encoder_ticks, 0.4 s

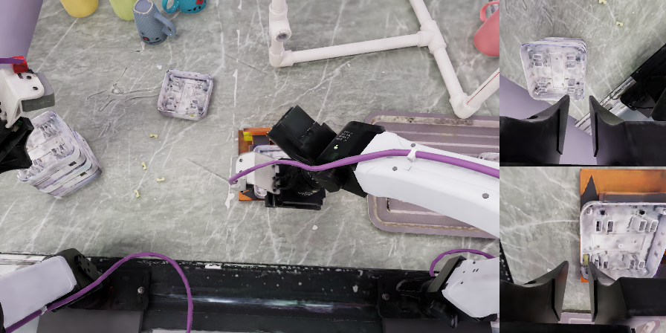R joints 51 93 53 -34 -14 -40, 177 -58 43, -1 37 -93, 100 5 0, 30. L joints 30 76 72 -83 21 81, 199 383 186, 24 -29 -93, -79 -62 -1, 29. Camera -2 7 706, 34 3 -94, 3 -100 -2
2626,3103,2654,1656,1886,1589,30,2388,2908,2868,1098,2292,2969,29

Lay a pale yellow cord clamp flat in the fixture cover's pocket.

2622,3106,2648,1664,1879,1588,18,2374,2903,2841,1119,2287,2967,30
